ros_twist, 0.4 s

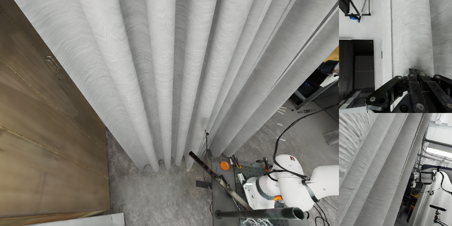R 711 -184 557, 73 53 -43, -59 81 1, 5. Camera -182 588 1143, 55 7 -83, 13 -99 0

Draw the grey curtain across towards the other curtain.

twist: {linear: {x: 0.023, y: -0.054, z: 0.002}, angular: {x: 0.00, y: 0.01, z: -0.05}}
gripper: {position: 0.000}
